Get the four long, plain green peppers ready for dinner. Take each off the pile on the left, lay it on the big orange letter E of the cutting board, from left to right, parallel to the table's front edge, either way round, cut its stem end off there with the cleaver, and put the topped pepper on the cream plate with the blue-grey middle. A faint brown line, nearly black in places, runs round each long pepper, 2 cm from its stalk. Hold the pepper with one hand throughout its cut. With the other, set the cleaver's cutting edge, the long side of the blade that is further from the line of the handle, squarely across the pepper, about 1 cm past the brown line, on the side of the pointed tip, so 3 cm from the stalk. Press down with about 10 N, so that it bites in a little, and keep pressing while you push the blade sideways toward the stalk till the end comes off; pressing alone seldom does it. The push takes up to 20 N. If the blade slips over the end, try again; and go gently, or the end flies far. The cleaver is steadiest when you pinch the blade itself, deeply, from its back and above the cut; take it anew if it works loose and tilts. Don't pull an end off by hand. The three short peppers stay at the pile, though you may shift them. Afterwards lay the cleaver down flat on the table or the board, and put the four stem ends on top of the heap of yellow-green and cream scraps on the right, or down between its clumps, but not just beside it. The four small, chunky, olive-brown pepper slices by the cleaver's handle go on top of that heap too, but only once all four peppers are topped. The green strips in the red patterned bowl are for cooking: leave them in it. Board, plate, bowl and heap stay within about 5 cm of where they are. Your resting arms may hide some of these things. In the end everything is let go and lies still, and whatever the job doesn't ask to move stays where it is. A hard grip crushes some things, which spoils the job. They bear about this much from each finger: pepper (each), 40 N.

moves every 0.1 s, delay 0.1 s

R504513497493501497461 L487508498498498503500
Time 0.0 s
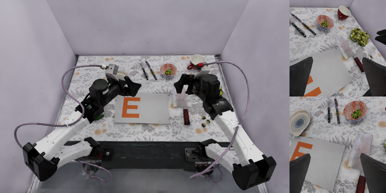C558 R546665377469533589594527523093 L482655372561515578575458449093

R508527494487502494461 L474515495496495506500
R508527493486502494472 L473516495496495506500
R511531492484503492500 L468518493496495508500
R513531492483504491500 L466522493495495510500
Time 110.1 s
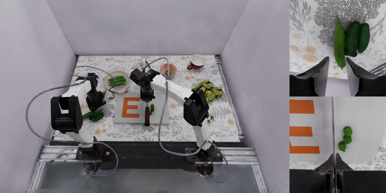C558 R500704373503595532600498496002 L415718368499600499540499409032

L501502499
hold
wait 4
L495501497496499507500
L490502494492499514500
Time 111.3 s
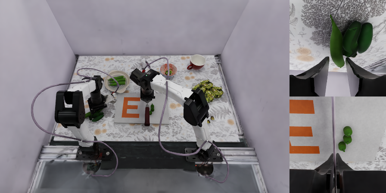C558 R500704373503595532600498496002 L412723365483598487539495408032

L494488503501497507500
L497488504502497504500
L499497504502498503500
L499504504502498502500
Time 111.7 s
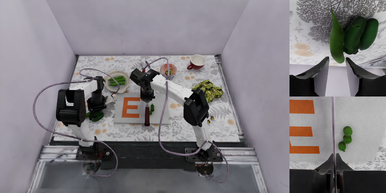C558 R500704373503595532600498496002 L410722364476596485541496409032

L500512504
L501519504
L501518502
L501514500
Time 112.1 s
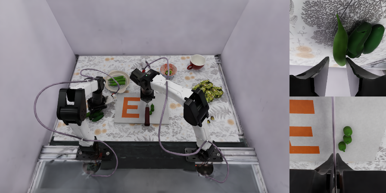C558 R500704373503595532600498496002 L410725366475596486542497409032

L501508500
L501504500
L499503501
L498503503
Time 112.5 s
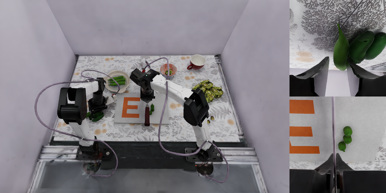C558 R500704373503595532600498496002 L410727366475596487542498409032

L498503503
L498502503
L499500504
L499499504
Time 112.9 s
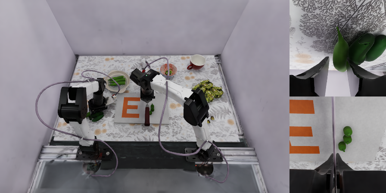C558 R500704373503595532600498496002 L410728366475596485542497409032

L499499504502499501468
L499499504502499501468
L499499504502499500481
L499499503501499500486
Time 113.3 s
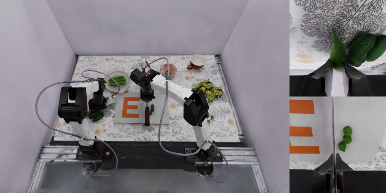C558 R500704373503595532600498496002 L410728366475596486542498409015

L499499502501499500486
L501499502501500500486
L501488502
L500477502
L500466501
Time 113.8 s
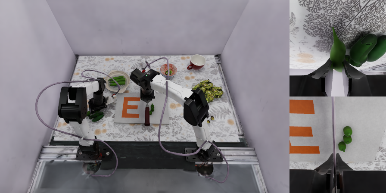C558 R500704373503595532600498496002 L410727367475596487542499409015

L499459497
L500467493
L499478490
L499489488497500500490
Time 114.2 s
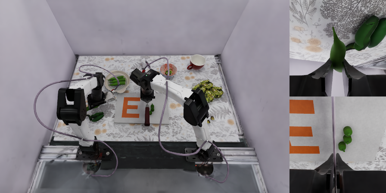C558 R500704373503595532600498496002 L410719370475596489542501409015

L499493489497500500490
L500493492
L500494493
L500494494
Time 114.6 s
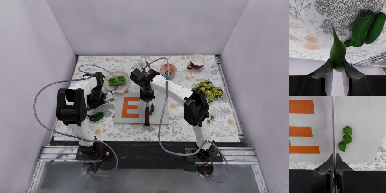C558 R500704373503595532600498496002 L410718368475596487542499409015

L500496496
L500498498
hold
hold
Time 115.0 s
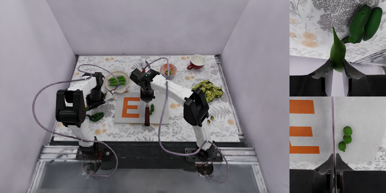C558 R500704373503595532600498496002 L410716367475596487542499409015

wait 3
L506497499499492500490
L512493499499483500490
L518491498499476500490
L523493497499472500490
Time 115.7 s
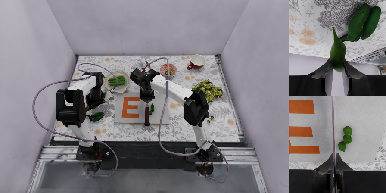C558 R500704373503595532600498496002 L410715367475596486549500413015

L528498490498471499490
L531500487498469499490
L532502486498469498490
L533502488498468498490
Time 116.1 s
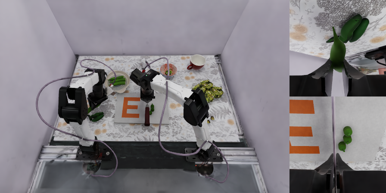C558 R500704373503595532600498496002 L417713366478596481570501428015

L533502489498468498490
L534502490498468499490
L534502491498468499490
L535502493498468499490
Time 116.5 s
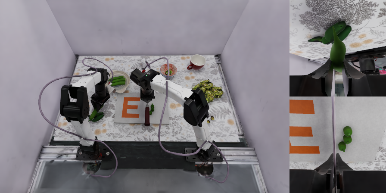C558 R500704373503595532600498496002 L424713362484596475587502451015

L534502495498468498490
L533502497498468498490
L532502498498468498490
L532501499498468498490
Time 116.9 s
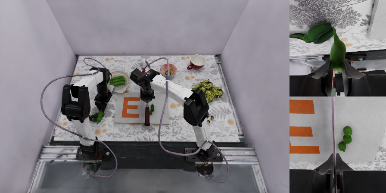C558 R500704373503595532600498496002 L432713361492596472598502478015

L532501501498468498490
L533501502498468498490
L533501504498468498490
L533501505499468498490
